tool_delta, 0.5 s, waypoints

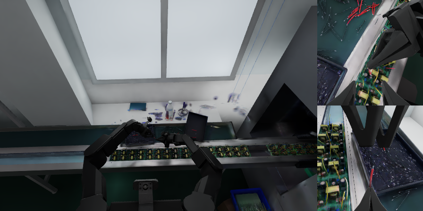R -25 1050 657, -90 36 24, 20 -15 97, 0. L -71 1000 666, 67 74 -1, 46 -42 -78, 32. Camera 1141, -1 72 70, 100 2 0

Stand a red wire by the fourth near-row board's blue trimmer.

R500499500500500500500 L495503517511494502501
